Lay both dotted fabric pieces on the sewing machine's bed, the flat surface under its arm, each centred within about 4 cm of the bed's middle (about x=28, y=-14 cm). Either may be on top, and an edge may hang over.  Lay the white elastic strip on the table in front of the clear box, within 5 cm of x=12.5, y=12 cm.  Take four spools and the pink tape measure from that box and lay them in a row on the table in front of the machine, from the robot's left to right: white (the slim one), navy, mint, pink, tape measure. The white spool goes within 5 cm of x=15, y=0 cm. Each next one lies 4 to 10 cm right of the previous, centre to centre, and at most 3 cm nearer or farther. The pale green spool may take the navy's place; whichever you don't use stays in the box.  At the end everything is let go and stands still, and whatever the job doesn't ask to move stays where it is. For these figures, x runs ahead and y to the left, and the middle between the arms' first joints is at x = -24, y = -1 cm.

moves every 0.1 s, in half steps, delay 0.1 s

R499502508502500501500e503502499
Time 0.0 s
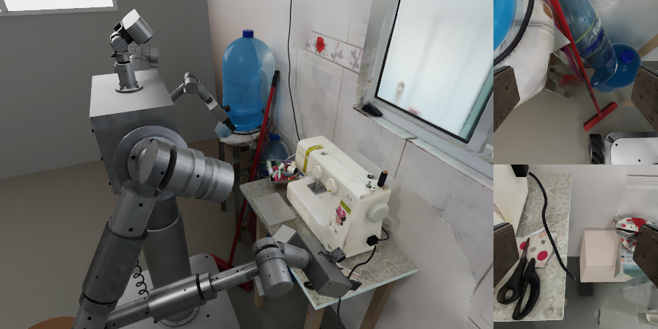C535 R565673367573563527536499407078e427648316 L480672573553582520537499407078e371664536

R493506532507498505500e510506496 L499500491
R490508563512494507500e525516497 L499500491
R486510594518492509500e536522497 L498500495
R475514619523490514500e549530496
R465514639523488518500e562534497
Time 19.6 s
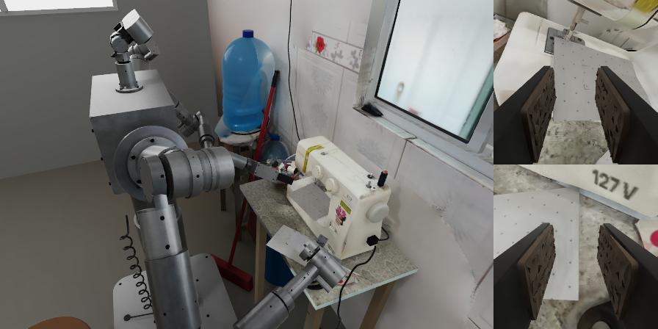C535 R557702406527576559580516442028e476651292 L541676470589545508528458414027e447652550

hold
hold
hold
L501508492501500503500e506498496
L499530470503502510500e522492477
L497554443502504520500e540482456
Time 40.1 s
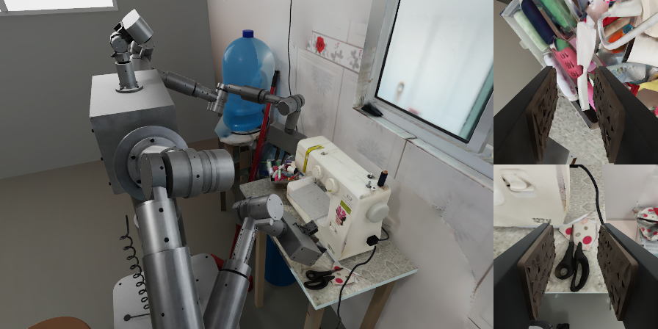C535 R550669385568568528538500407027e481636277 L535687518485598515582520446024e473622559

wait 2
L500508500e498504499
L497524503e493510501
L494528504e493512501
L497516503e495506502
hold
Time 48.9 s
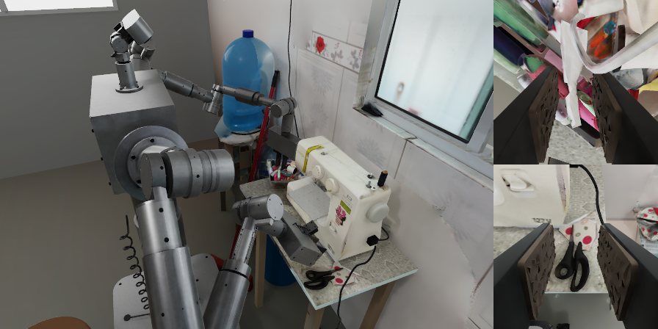C535 R550669385568568528538500407027e481636277 L537695519495600505570507429022e467626567

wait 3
L500502500
L501502503
L500504504
L500504504
L500504504498498499500
L500504504
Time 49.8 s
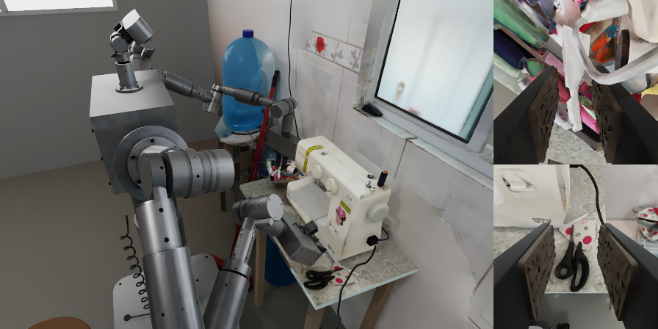C535 R550669385568568528538500407027e481636277 L537696520496600505570507429022e467627567

L500502504
L500502500
L499504497
L499504497
L499504497
L499504497
L499504497
L501502498500500500495
L500500500500500500495
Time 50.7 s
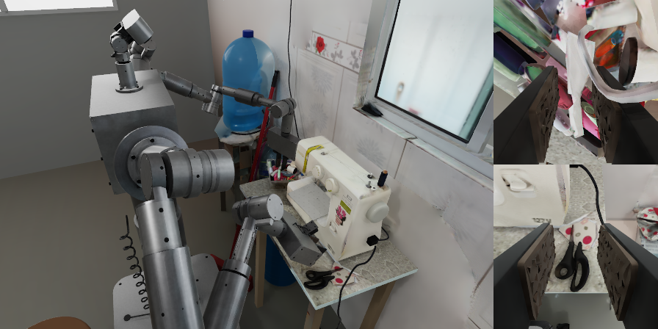C535 R550669385568568528538500407027e481636277 L537697520496600504571506429022e466627568

L500500500501500498490
L500500500501500498491
L500502500500500500493
L501502498500500500493
L500500500500500500494
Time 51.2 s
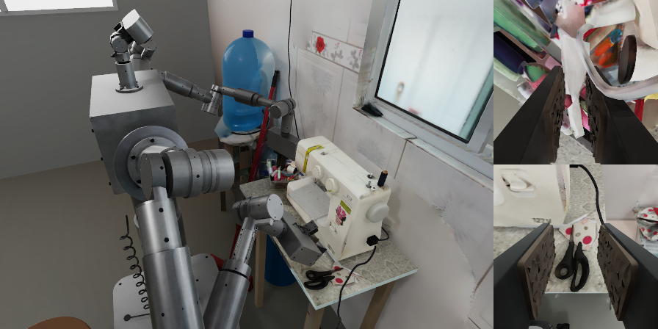C535 R550669385568568528538500407027e481636277 L537696520497600505570506429013e466627568

L500500500500500500495
L500500500500500500505
hold
hold
hold
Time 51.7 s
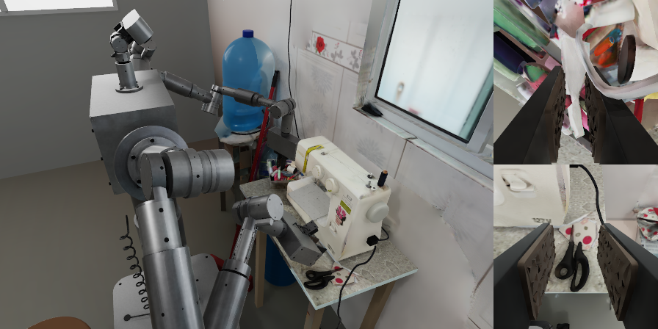C535 R550669385568568528538500407027e481636277 L537696520497600505570506429012e466627568

hold
L498494504500494500500
L496488509499488502500
L493490506497484503500
L493492501497482503500
L493490495498484504500
L494486489498486504500
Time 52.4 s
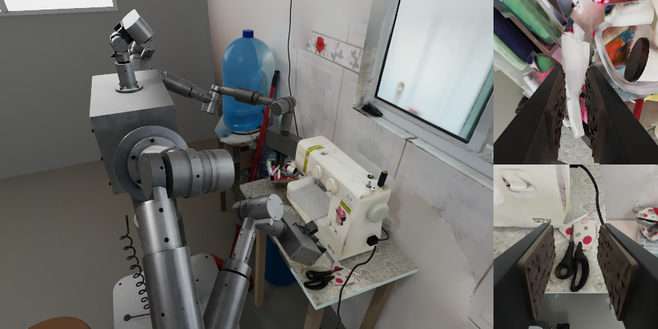C535 R550669385568568528538500407027e481636277 L535695521494600503579507439012e465628568

L493480486502492501500
L488478487506498500500
L493486491
L494488489
L491484485503500499500
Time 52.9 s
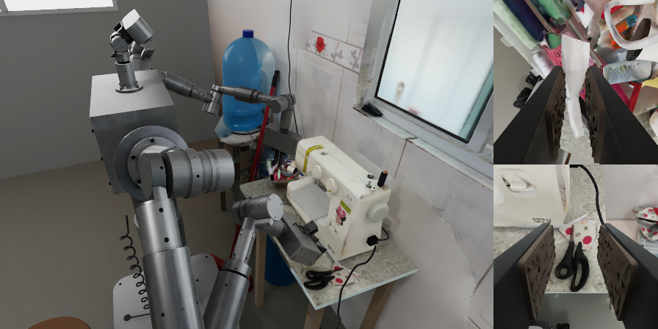C535 R550669385568568528538500407027e481636277 L533691518492600504582509443012e466627567

L492486488
L491486485
L489486480
L492490484
L496496494
